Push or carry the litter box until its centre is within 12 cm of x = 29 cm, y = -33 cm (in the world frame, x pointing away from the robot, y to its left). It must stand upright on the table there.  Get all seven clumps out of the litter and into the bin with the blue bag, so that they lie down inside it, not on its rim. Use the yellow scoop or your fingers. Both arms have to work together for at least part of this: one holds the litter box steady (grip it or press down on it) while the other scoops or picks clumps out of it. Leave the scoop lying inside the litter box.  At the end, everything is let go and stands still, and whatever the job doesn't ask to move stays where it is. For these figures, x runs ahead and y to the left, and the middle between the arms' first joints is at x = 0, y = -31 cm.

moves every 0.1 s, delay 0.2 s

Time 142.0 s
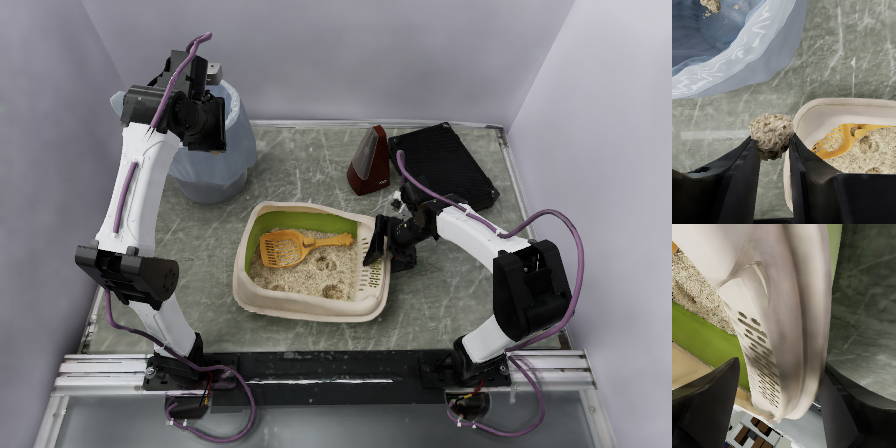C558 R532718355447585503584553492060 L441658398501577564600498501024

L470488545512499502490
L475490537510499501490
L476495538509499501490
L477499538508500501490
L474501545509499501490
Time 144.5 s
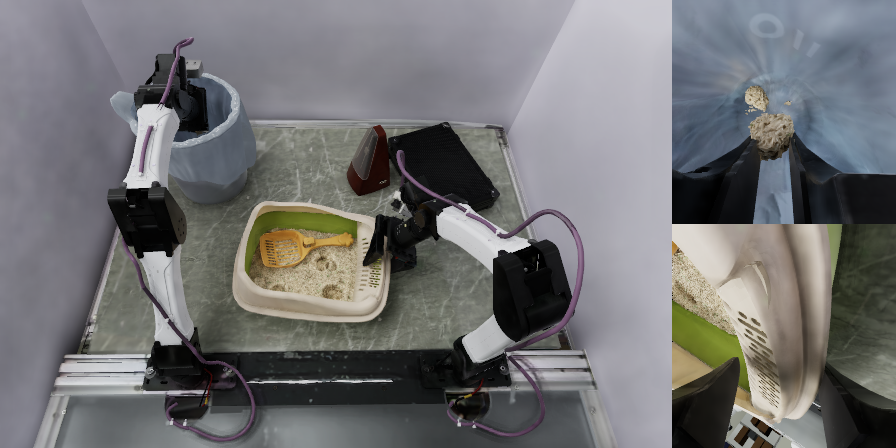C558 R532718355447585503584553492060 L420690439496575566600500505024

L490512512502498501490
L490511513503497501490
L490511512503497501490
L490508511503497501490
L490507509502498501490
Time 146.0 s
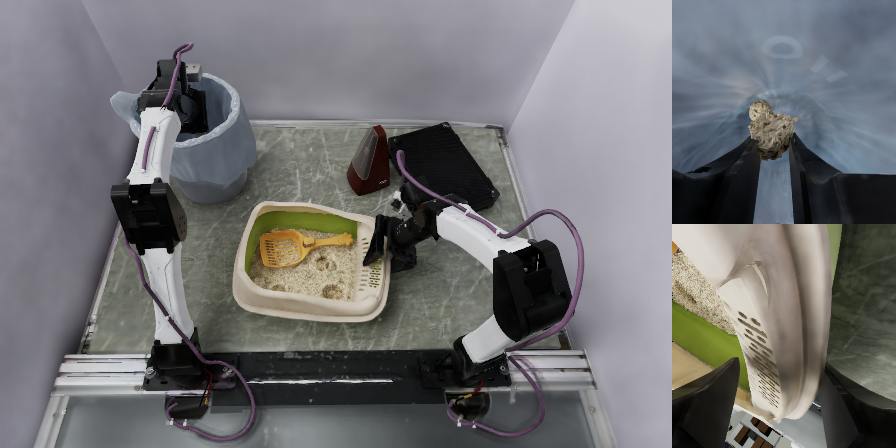C558 R532718355447585503584553492060 L417694443495574567600501507024

L501501499
L501501499
L502501499
L502501499
L502501499
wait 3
L501501499500500500516
L501501499500500500516
L501501499500500500515
L501496501
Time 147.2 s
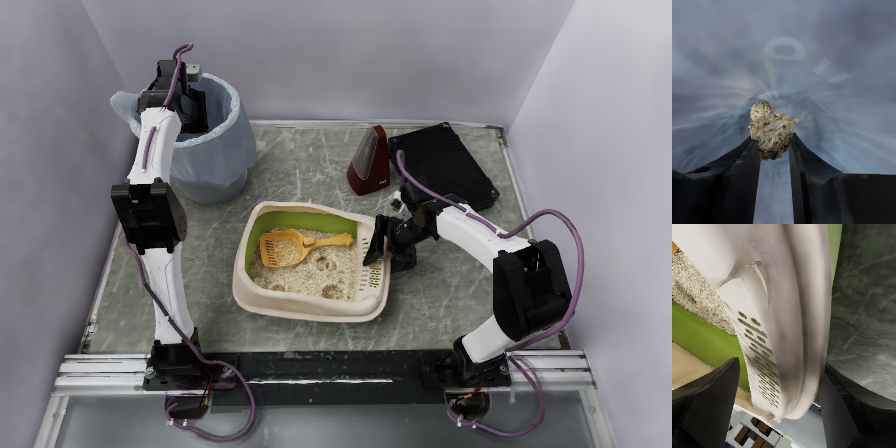C558 R532718355447585503584553492060 L417695443494574567600501507030

L501494501
L500494501
L500494501
L500481497503502500500
L501467493504505500500
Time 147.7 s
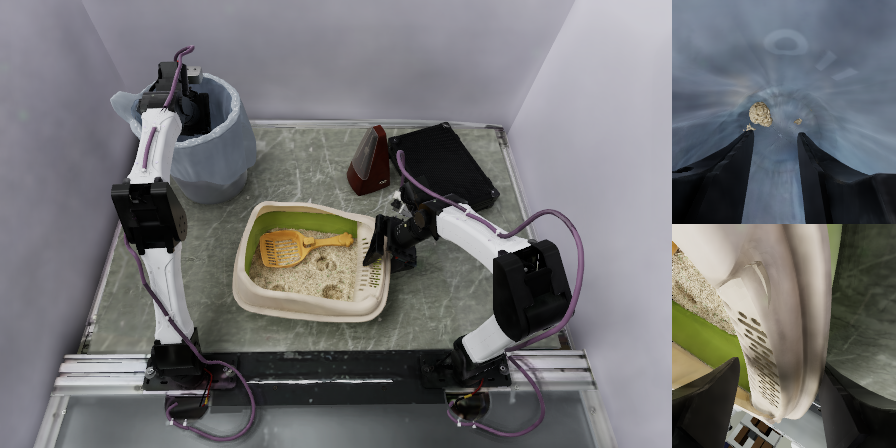C558 R532718355447585503584553492060 L417696443494575566600501508038

L504446484507510500500
L507425475509514499500
L506428477509512499500
L507422469510513499500
L509426461508515499500
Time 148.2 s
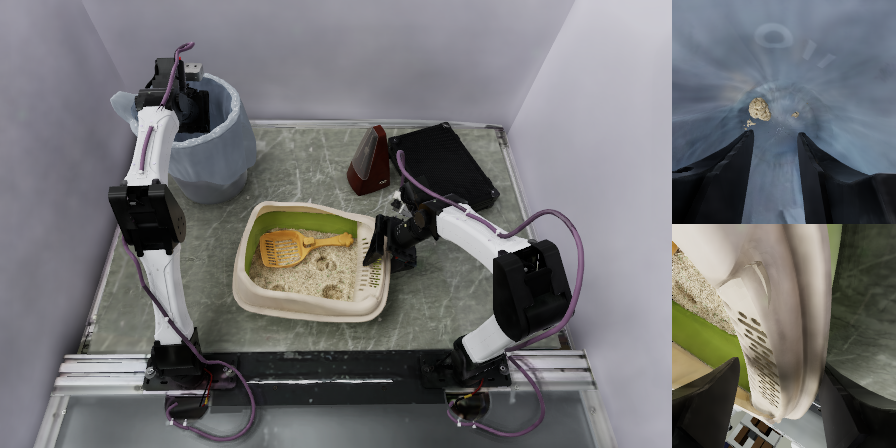C558 R532718355447585503584553492060 L418686440499572569600501500038

L516435447504519498500
L521438439502522498500
L524449439501522498505
L526461441499522498505
L525474445497521498500
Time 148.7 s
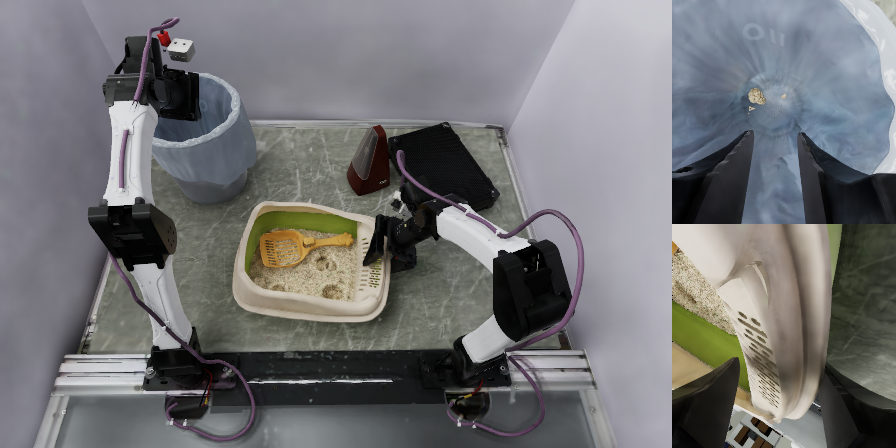C558 R532718355447585503584553492060 L423663426513567573598501482039

L520489458495516498500
L522500458492516498505
L526505456491517498505
L530505450490520499500
L525499458493516499500
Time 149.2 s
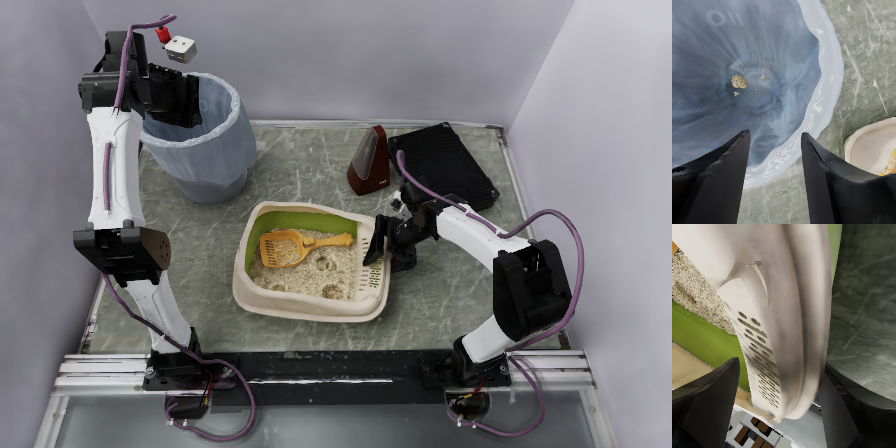C558 R532718355447585503584553492060 L429656412525568569594501465047

L528499458494517499500
L529505457492518499500
L531511454490519500500
L532513453489520501500
L532516451489521502500
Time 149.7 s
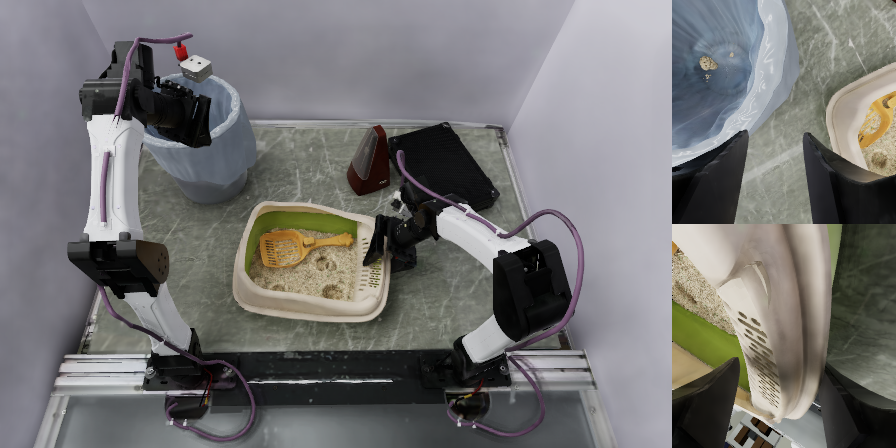C558 R532718355447585503584553492060 L436657401533573559587500451047

L529515454489519501500
L528517454489519502500
L528518456489519503500
L525518459489518503500
L524520459488518504500
